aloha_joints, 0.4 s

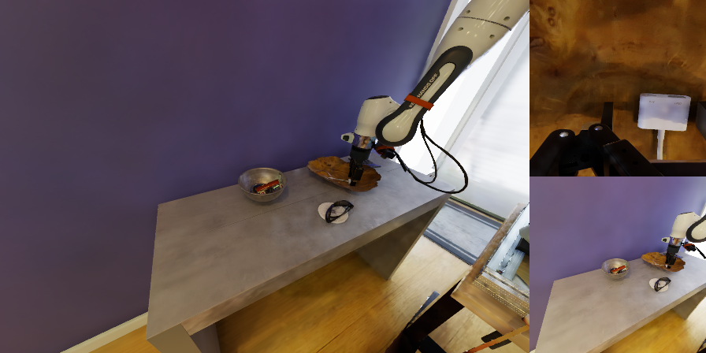R joints 4 30 6 -131 -11 162 -22, 505 108 24, 0 0 -100, -69 72 0, 65. Camera 144 772 458, 73 -42 -54, -51 -86 -1
[0.073, 0.528, 0.109, -2.288, -0.197, 2.826, -0.391, 0.76]

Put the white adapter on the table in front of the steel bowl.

[0.071, 0.524, 0.110, -2.291, -0.198, 2.825, -0.390, 0.25]
